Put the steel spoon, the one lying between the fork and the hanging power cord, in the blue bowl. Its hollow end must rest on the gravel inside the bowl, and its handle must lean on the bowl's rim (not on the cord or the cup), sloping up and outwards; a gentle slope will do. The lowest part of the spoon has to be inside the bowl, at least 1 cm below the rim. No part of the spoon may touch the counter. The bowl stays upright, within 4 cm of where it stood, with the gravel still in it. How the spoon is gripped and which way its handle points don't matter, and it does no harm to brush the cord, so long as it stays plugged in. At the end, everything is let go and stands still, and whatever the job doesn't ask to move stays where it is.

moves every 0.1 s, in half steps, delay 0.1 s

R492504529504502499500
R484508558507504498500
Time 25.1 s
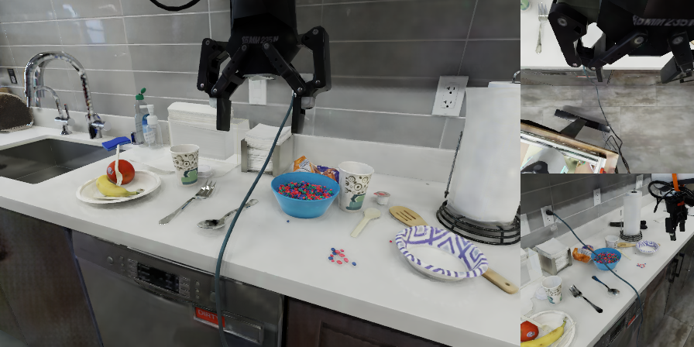C523 R500525330496596473409507540088e406449280

R484510564507504498500
R480514580509506496500
R479518590512508495500
R479520598514508496500
R482516578511508497500
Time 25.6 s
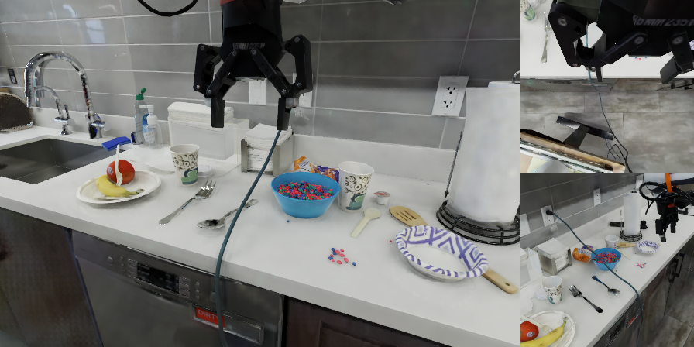C523 R497527343497598478409507542088e407449281

R482518580511508497500
R483522584512510495500
R480524594514510496500
R482522578511508497500
R480526578511508497500
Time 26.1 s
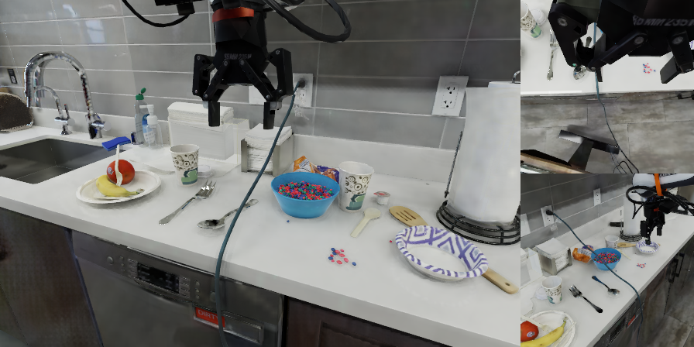C523 R493530357499599484411506545088e408449285

R481530582511510497500
R477534589514510496500
R480530573511508497500
R479534575511508497500
R479538577511508497500
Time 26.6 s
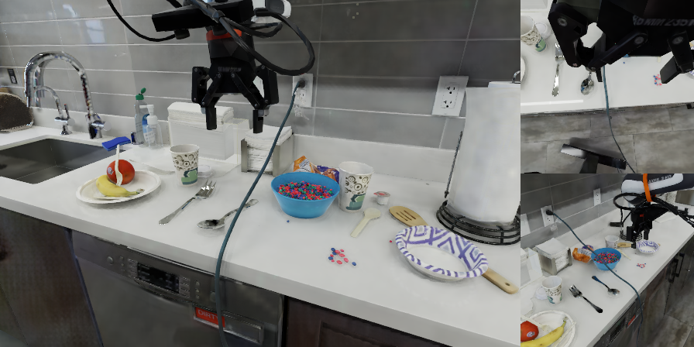C523 R490536370501599490412506547088e410449289

R478542585513510497500
R480536571511508499500
R480542571511508499500
R480546573513510497500
R477552581513510497500
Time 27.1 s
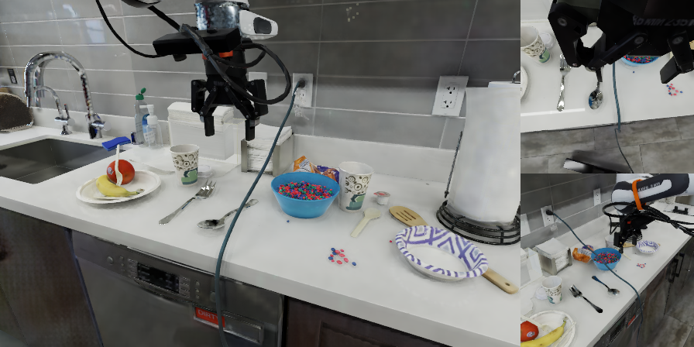C523 R486542383503600496414504550088e412450293

R480542565511508499500
R480548565511508499500
R481552567513510497500
R480556571513510497500
R481550559511508499500
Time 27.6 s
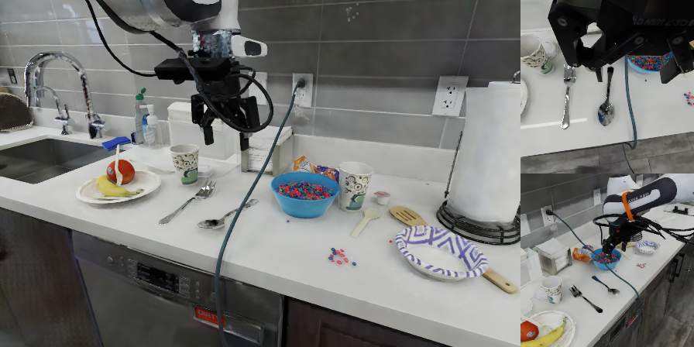C523 R483551395505600503415503553088e415451298

R483548553511508499500
R487542546509508498500
R487538540508508500500
R488532534508506500500
R489526530506506500500
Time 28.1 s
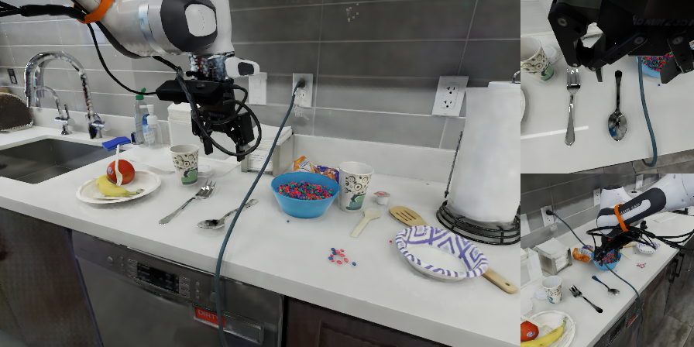C523 R481559403507600507417502555088e417452303

R491522525506506500500
R490518522506506500500
R490518520506506500500
R491518518504504501500
R491518518504504501500
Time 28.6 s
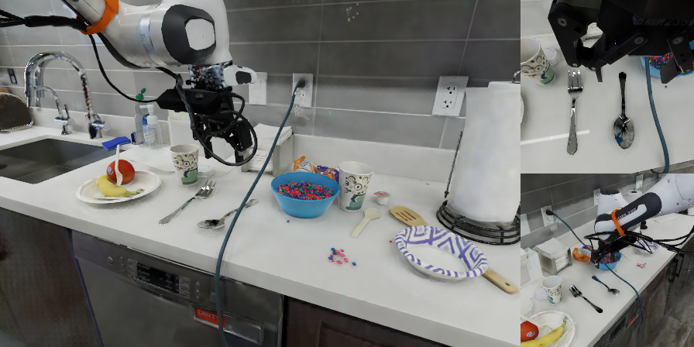C523 R481562406508599509417501556088e418453306

R491514516504504501500
R494510513504504501500
R493504509
R494502507
R494500507
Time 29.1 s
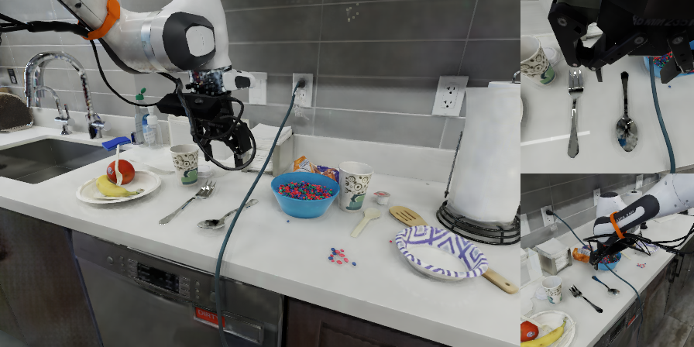C523 R480564408508599509417501556088e419453307

R494500507
R495502505
R495502503
hold
hold
hold
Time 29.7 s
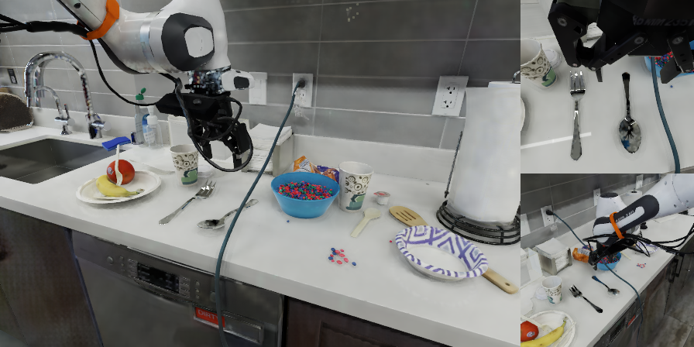C523 R479564408507599510418500558088e419454307

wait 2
R505528495495500503462
R508558492492500506462
R509560490490500506464
R513576491490500507460
R519584491487500509465
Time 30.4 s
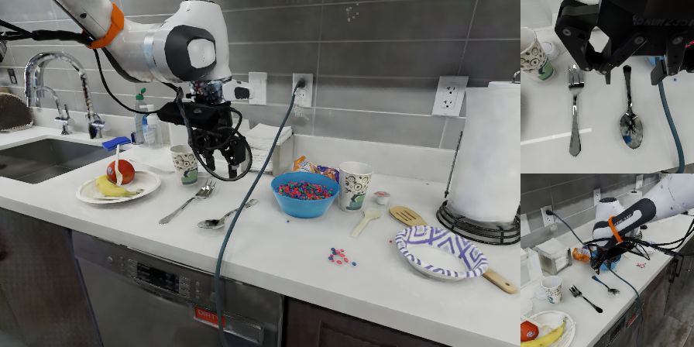C523 R478572407504600506418500558055e421455310

R523586492487500509475
R525568499490500507484
R526560505493500504495
R523550506
R521544506
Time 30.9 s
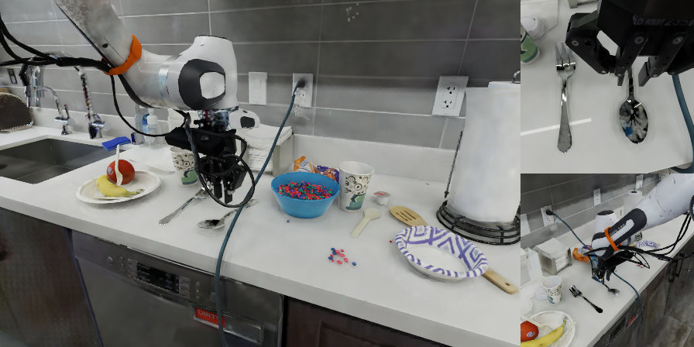C523 R479586405500600500419500559030e426459317

R520538503
R520530503
R520524503
R520520502
R520518502
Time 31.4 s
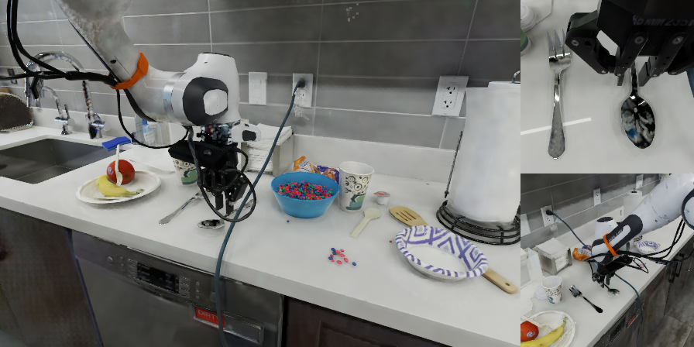C523 R479592405500600500419500559030e428462320

R520518502
R518520501
R518514501
R518510501
R518504501
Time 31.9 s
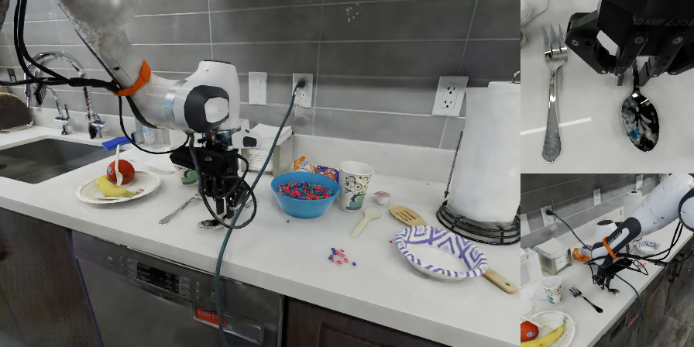C523 R479595405500600500419500559030e429463321

R518500501
R518498501
R518498501
R516500500
R513502499
R507502498
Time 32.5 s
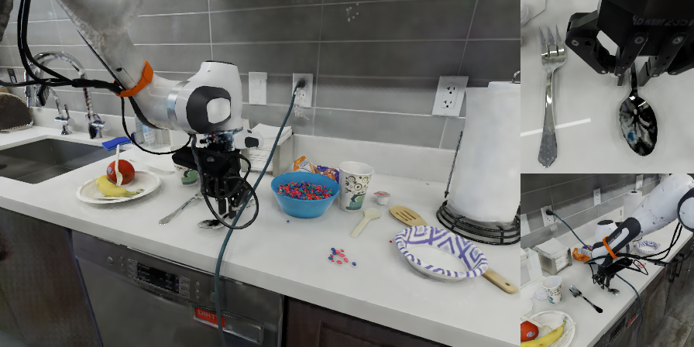C523 R481595406500600501420500559030e430463322

R503502497
hold
hold
R499498498
R499498498
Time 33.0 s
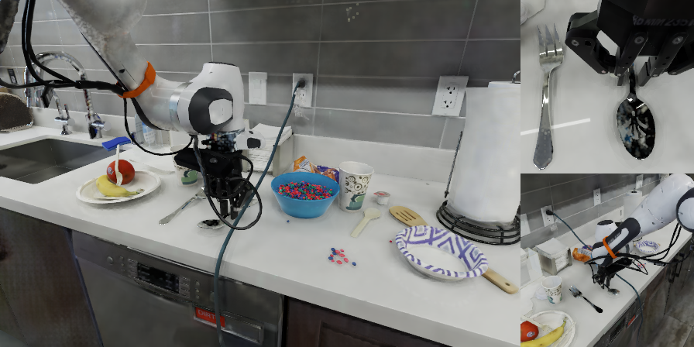C523 R482596406500600500419500558030e430463322

R499498498
R499498498
R499498498
hold
hold
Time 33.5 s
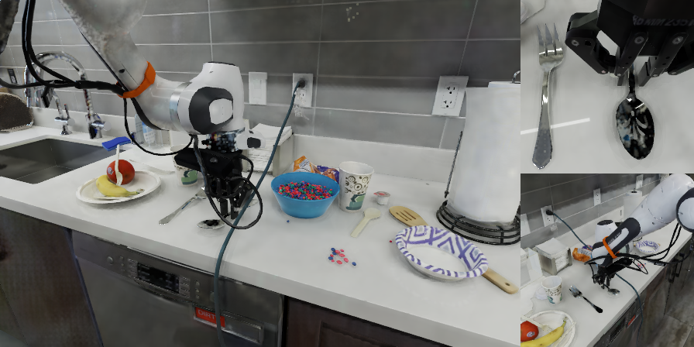C523 R482595406500600500419500558030e430463322

hold
hold
R498498499500500500470
R498496499500500500470
R498496499500500500472
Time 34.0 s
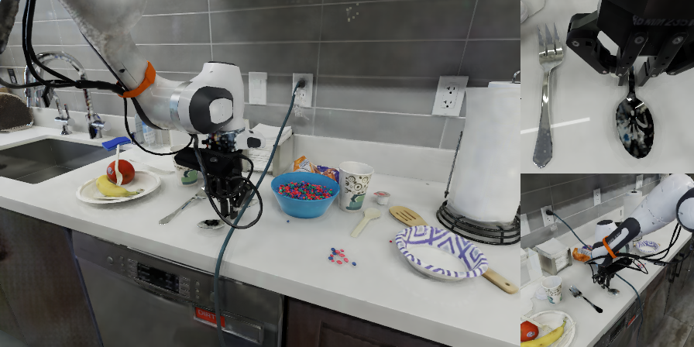C523 R482595406500600500419500558017e430463322

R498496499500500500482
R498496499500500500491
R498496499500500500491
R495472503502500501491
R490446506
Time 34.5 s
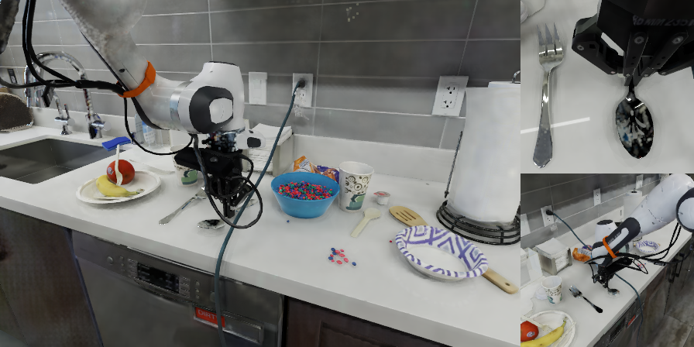C523 R482595406500600499419500558009e429463321

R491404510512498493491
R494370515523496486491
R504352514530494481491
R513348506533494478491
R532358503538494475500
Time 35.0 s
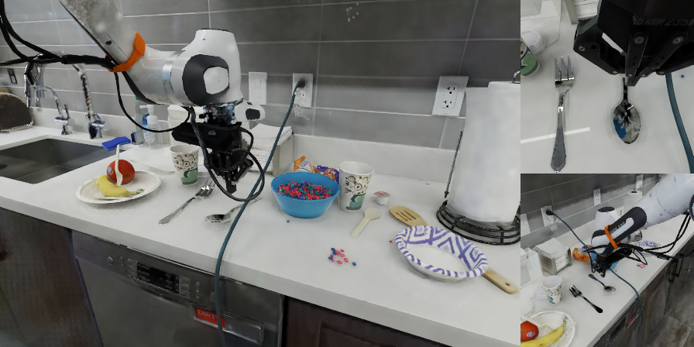C523 R484574410507599510418500557000e424458314

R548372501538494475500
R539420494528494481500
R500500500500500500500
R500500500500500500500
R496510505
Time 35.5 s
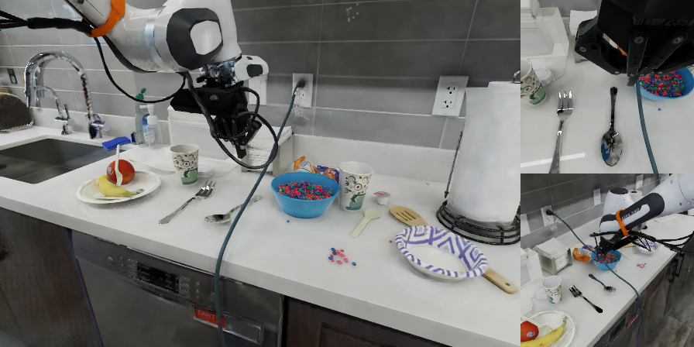C523 R490559410516597521416502555000e419453304

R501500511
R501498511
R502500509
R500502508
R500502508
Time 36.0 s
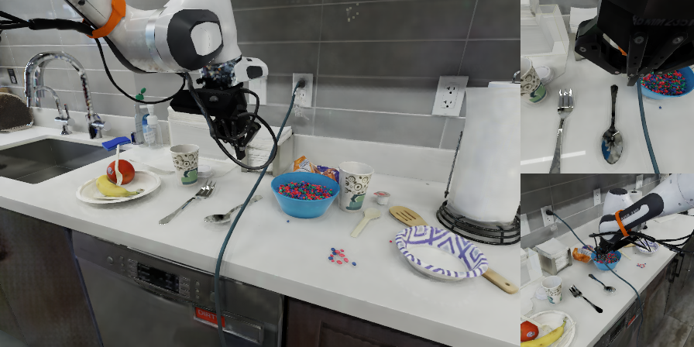C523 R490559410516596521416502555000e419453305

R500502506
R493530509495502505530
R487558511487502509530
R482584512481504516527
R480600513476506518517
R484594514476506518508
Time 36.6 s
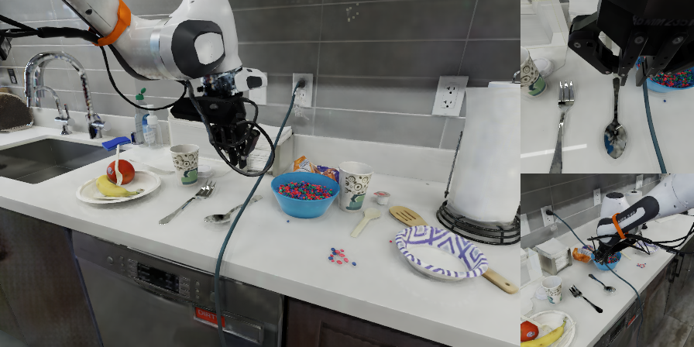C523 R488567410511598514417501555030e422455310

R487594515479506517500
R489590516481506516500
R490584514484506514500
R490560512487506511500
R491550510492504506500
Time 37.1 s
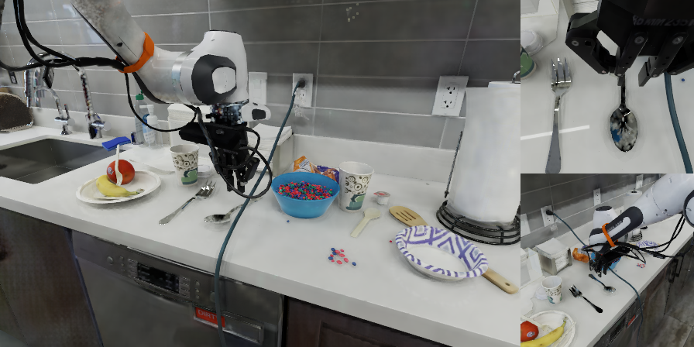C523 R486584411503600503417501556030e428461319

R491540510496504505500
R492536506
R494534507
R495530509
R497526512
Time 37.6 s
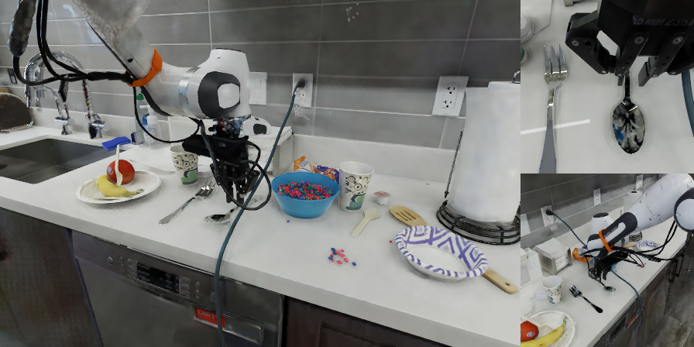C523 R485590411500600500417501557030e431465324

R497526512
R497524512
R497526512
R497522512
R497516512
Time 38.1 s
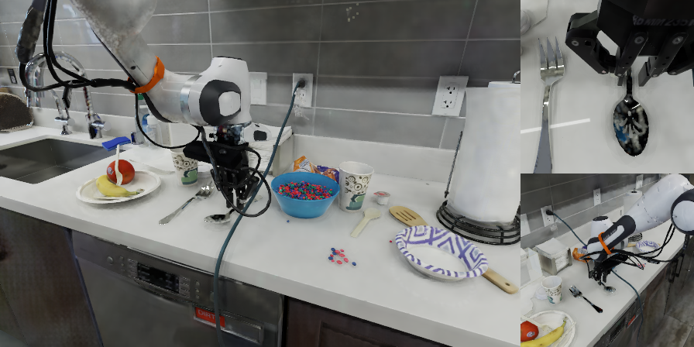C523 R485594411500600499418500557030e432466325

R497512510
R497506510
R497506510
R498506508
R496504505
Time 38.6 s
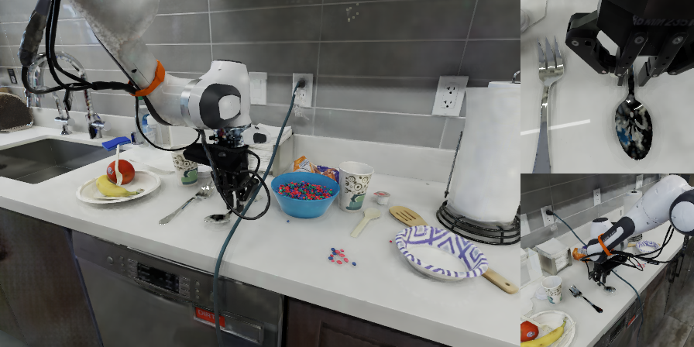C523 R485595412501600500418500557030e432467326

R498502501
hold
hold
hold
R498500499500500500470
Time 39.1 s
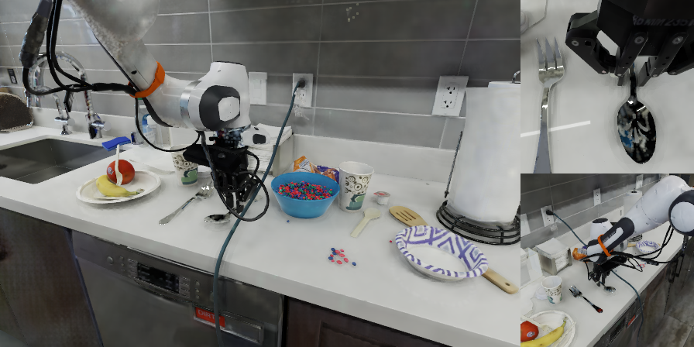C523 R485595413501600501418500558030e432467326

R498502499500500500470
R498502499500500500473
R498502499500500500483
R499502498500500500491
R499502498500500500491
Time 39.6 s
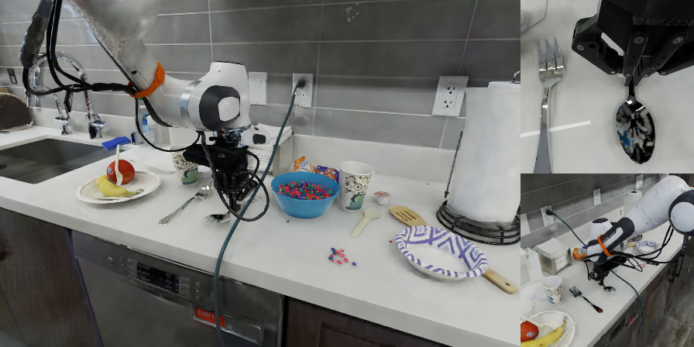C523 R485595413501600501418500558009e432467326

R487476503500500500491
R477450508
R475402514510498493491
R479360517521498485491
R498330508528496481491
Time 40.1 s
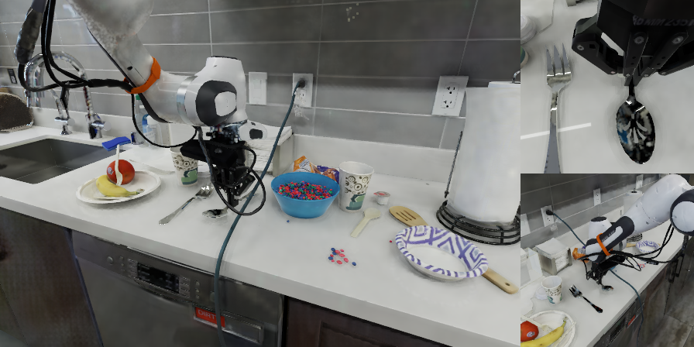C523 R483588417503600505418500557009e429464323

R512320493531496478491
R537328479531494478491
R556340472532494476491
R548392468521494483491
R531440469511494489491
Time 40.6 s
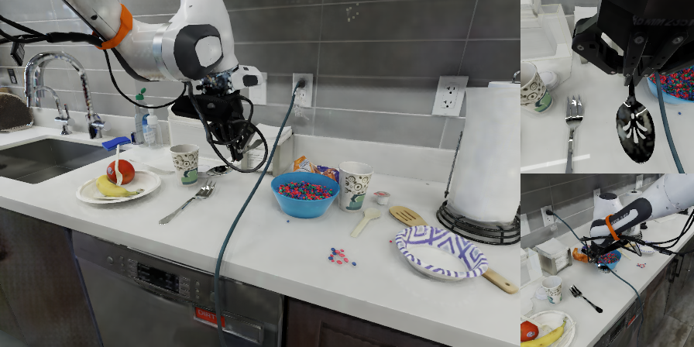C523 R490558419517595526418499557009e422455311

R511478476504494495491
R502496484501494498491
R501498488501494498491
R501494490501494498491
R503492490
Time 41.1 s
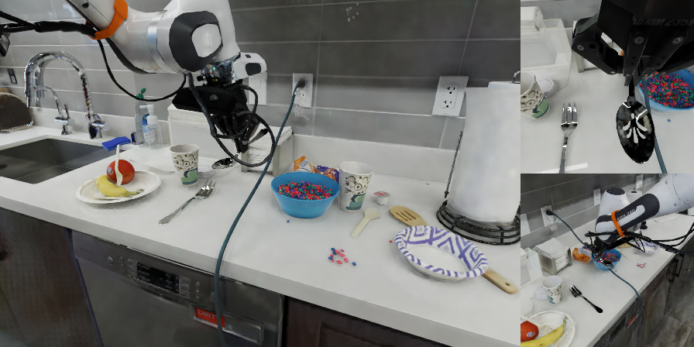C523 R491556418518594527417500556009e420454307

R503492490
R502492492
R500496494
hold
hold
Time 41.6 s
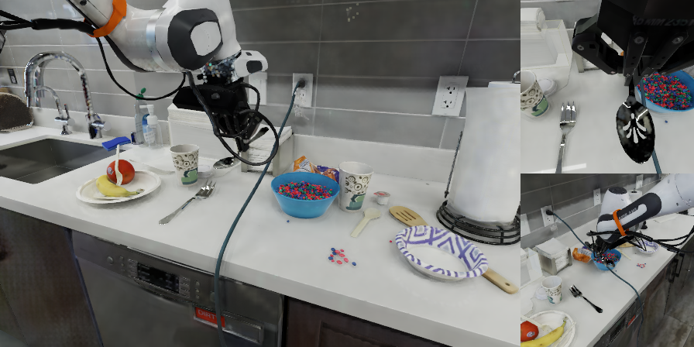C523 R491555416518594528416500555009e419453306

hold
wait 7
R529504502
R558508502
R585516507
R606520515
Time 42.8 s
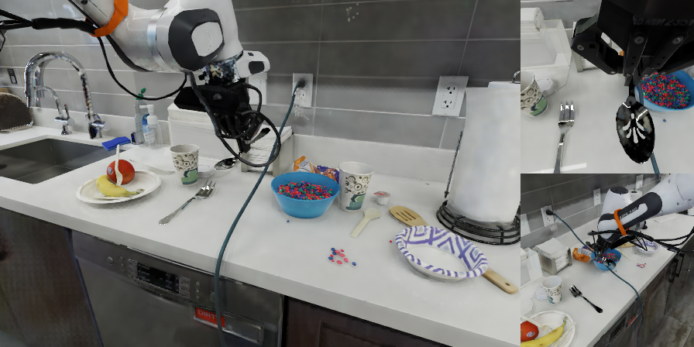C523 R495556415518594528416500555009e421454307

R606524523
R605530533
R603532541
R596532543
R597538546
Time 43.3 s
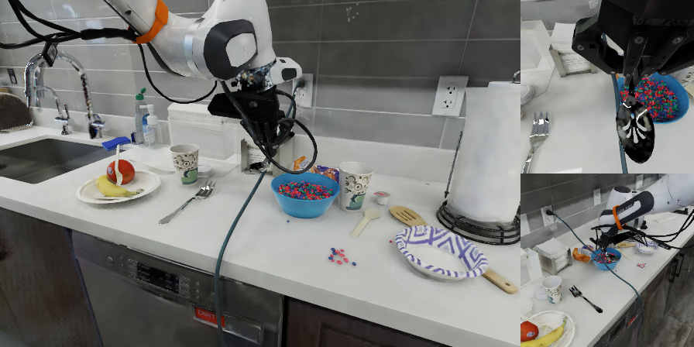C523 R511559417519594529417500555009e429459313

R597542548
R591542546
R589552546495498503491
R581558543495498503491
R576560542495498503491
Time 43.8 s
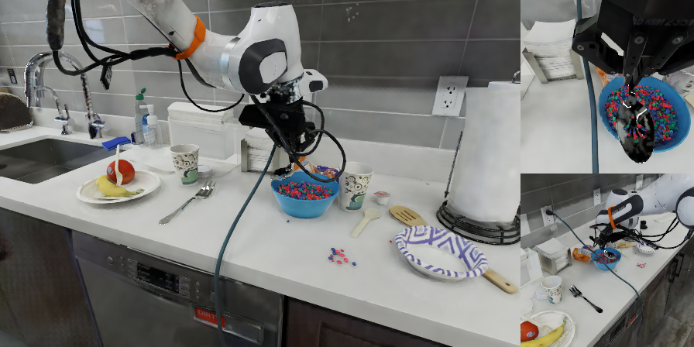C523 R526566424519594530417500555009e438467321

R557548535495498503491
R542546528495498503491
R530542521495498503491
R522540517495498503491
R519538514495498503491
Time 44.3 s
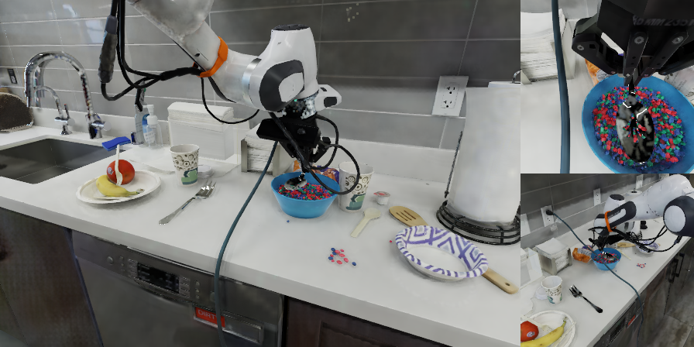C523 R533574428519594529417499555009e445474327

R520534512495498503491
R518530511
R516528511
R516526511
R514526510
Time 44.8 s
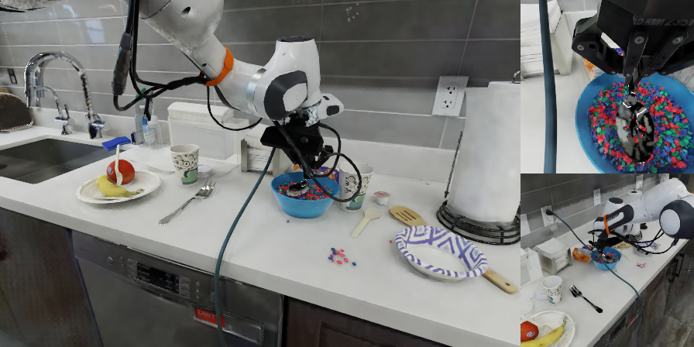C523 R534579428518594529417499556009e447478329

R514522508
R512518508
R510514507
R510510507
R509508507
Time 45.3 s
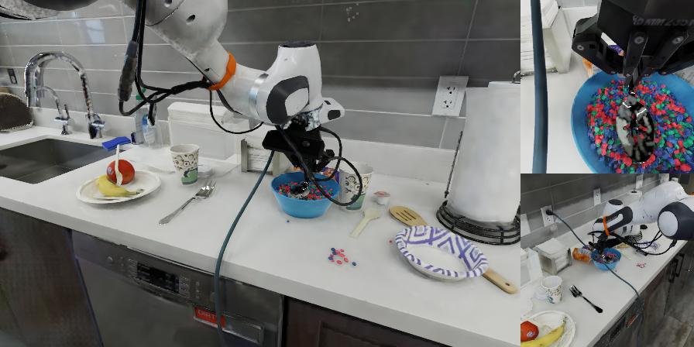C523 R535581429518594529417499555009e448479330

R507508504
R504508501
R502504499
hold
hold
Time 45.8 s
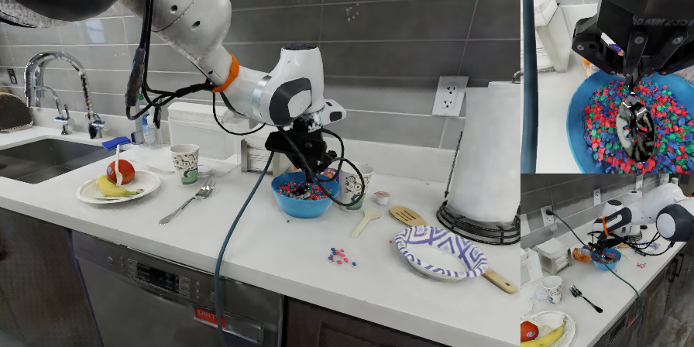C523 R536582430517594528416499555009e448481331

hold
hold
R496500499
R496500499
hold
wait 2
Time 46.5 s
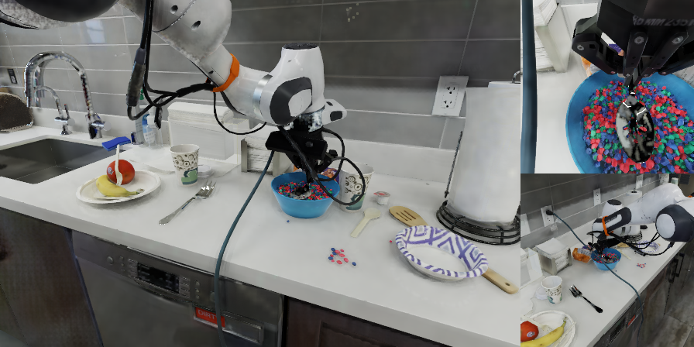C523 R536582430518595528416500555009e448481331

hold
hold
R499498498500500500521
R499498498500500500521
R497498497500500500521
R497498497500500500511
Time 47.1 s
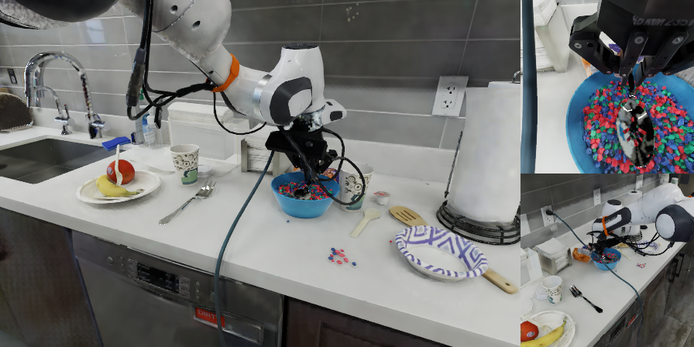C523 R536582430518595527416500555028e448481331

R494466492
R489434487
R482392474500500500514
R475364464498500499514
R466350451498500499512
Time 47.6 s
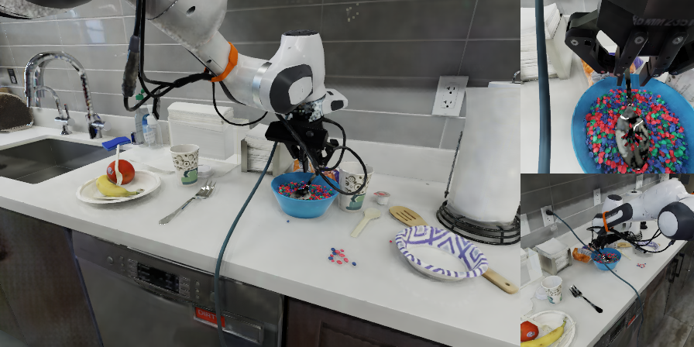C523 R536571429518594528416500554041e445476328

R460348443
R466396451
R475446464
R484488477
R493514488
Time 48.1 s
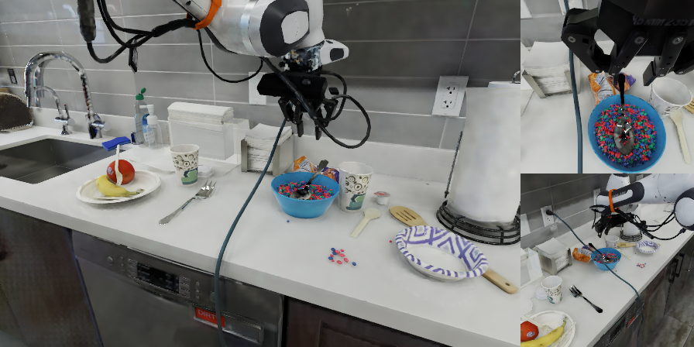C523 R531549423518594529416500554044e439466320

R498518491
R501512496
R502504499
R506500502
R506498502
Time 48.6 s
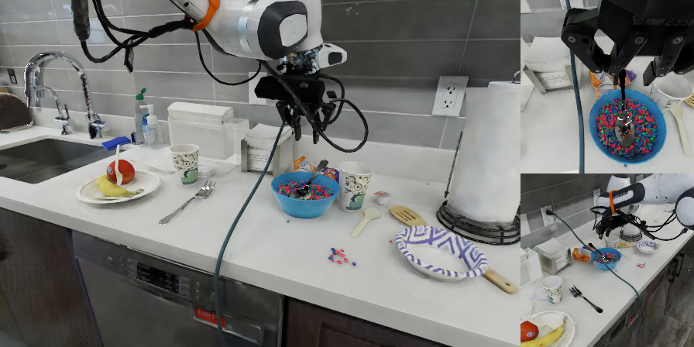C523 R530552422517595527416499554044e438466320

R506498502
R506498502
R505498504
R503498503
hold
hold
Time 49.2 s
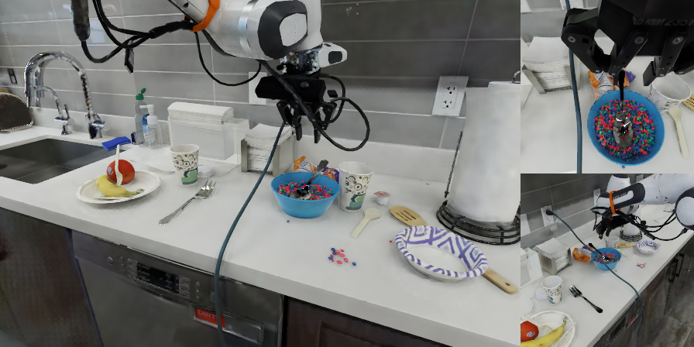C523 R531551422518595527416501554044e438466320

hold
hold
hold
hold
hold
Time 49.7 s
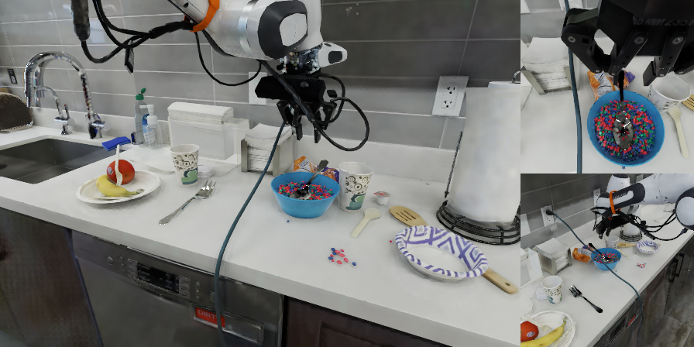C523 R531551422518594527416500555044e438466320

hold
hold
hold
hold
hold
